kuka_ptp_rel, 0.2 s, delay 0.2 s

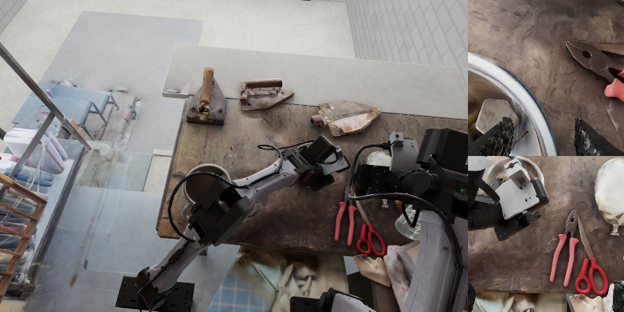R joints -13 76 99 -84 -7 -12, 273 -279 319, 49 2 -87, 1 -100 -1, 94. L joints -48 138 117 -30 13 14, 389 -241 86, 24 -61 -75, -92 -39 1, 45. Camera -24 36 894, 49 3 -87, 10 -99 2

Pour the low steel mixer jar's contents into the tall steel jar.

L: PTP_REL {A1 -0.01, A2 0.11, A3 0.41, A4 -0.54, A5 0.07, A6 0.10}
L: GRIP(0.0)
